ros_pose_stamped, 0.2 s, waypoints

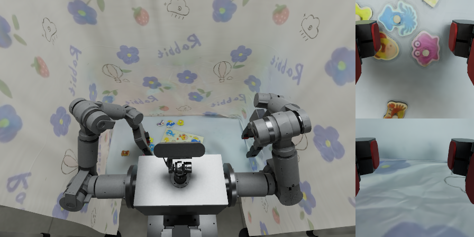R 313 -425 156, 2 1 -100, 100 3 2, 106. L 356 220 43, -3 -12 -99, -97 -24 6, 106. Camera -193 -5 1245, 55 1 -83, -1 -100 -2
right_pose: {position: {x: 0.3133, y: -0.4246, z: 0.1559}, orientation: {x: 0.696, y: 0.718, z: 0.011, w: 0.001}}
right_gripper: {position: 0.1060}
left_pose: {position: {x: 0.3558, y: 0.2199, z: 0.0435}, orientation: {x: 0.786, y: -0.615, z: 0.026, w: 0.056}}
left_gripper: {position: 0.1060}

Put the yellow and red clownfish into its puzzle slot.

right_pose: {position: {x: 0.3133, y: -0.4247, z: 0.1561}, orientation: {x: 0.696, y: 0.718, z: 0.010, w: 0.000}}
left_pose: {position: {x: 0.3616, y: 0.2281, z: 0.0465}, orientation: {x: 0.775, y: -0.628, z: 0.038, w: 0.058}}
